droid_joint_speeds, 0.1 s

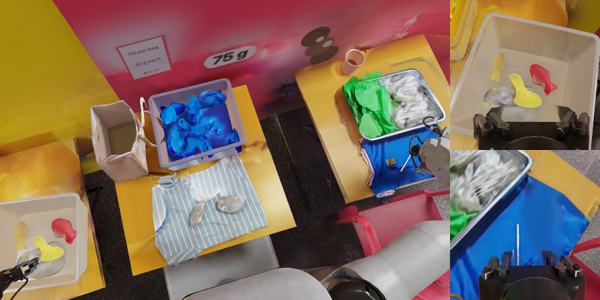R joints -150 -16 46 58 150 -14 8, 286 -818 80, 15 -39 -91, -78 -61 14, 45. L joints 0 19 68 -106 -93 32 0, 285 561 197, 36 1 -93, 10 -99 3, 85. Camera 141 -29 1256, 29 -8 -95, -27 -96 0

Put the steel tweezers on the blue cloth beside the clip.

[1.64, 1.04, 0.16, 0.53, -1.29, -0.86, 0.99, 0.03, 0.00, 0.00, 0.00, 0.00, 0.00, 0.00, 0.00, 0.03]
